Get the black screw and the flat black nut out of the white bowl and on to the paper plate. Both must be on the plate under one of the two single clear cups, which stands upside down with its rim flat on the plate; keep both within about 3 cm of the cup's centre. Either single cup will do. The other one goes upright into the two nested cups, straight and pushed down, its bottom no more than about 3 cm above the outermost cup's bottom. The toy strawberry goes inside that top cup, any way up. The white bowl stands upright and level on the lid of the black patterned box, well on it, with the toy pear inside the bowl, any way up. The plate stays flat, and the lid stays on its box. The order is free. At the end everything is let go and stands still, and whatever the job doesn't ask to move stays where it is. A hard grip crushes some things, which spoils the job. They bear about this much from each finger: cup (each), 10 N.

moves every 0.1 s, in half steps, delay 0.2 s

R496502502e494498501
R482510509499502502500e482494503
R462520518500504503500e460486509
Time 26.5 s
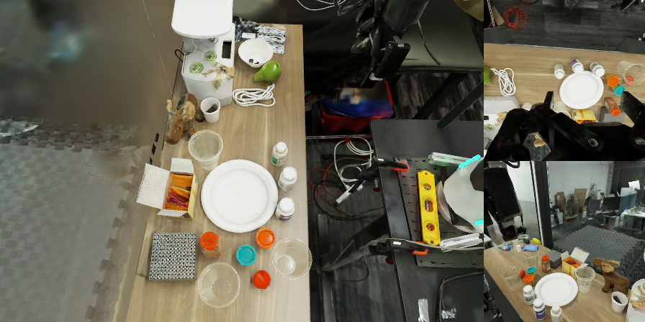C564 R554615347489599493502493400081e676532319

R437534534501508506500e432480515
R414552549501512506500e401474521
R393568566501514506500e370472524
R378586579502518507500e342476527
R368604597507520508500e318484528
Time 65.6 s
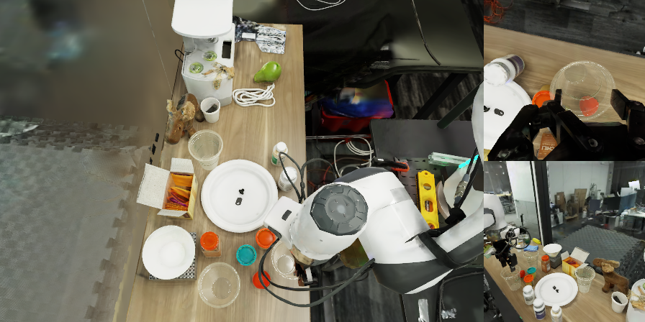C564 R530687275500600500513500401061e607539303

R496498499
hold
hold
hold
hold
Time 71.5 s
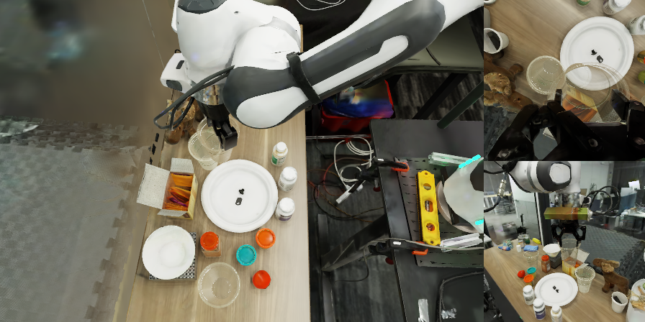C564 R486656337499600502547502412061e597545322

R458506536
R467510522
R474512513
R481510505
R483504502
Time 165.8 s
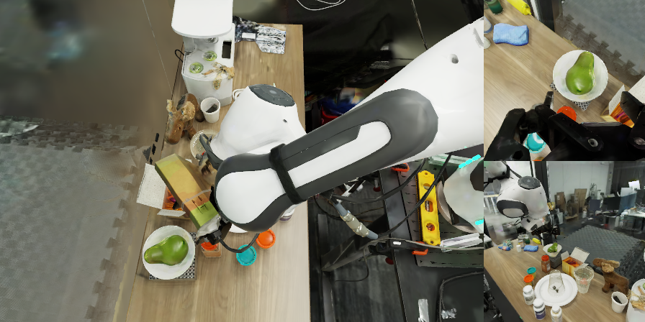C564 R471664285454582465440500580081e596548299

hold
hold
hold
hold
hold
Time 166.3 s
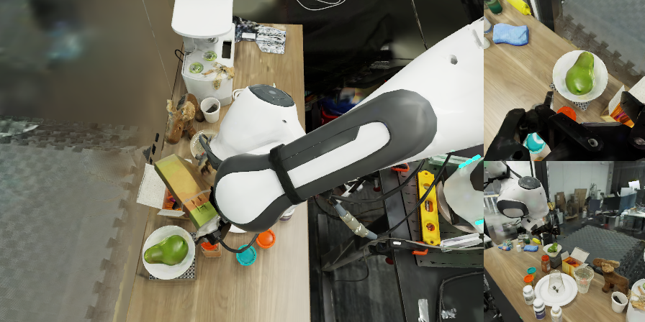C564 R471664285454582465440500580081e595548299

hold
hold
hold
hold
hold
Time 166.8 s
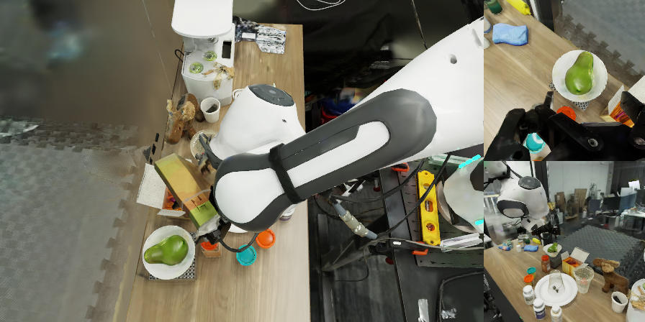C564 R471664285454582466440500580081e595548299

hold
hold
hold
hold
hold
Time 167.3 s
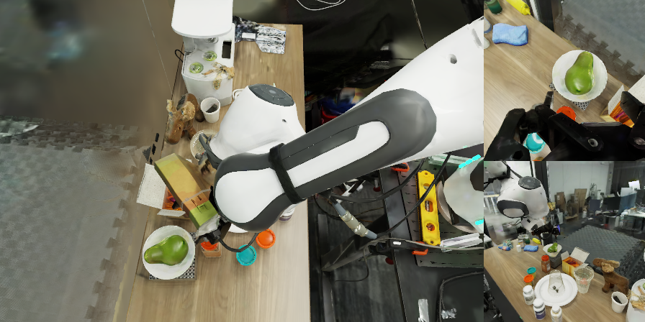C564 R471664285454582466440500580081e595548299

done
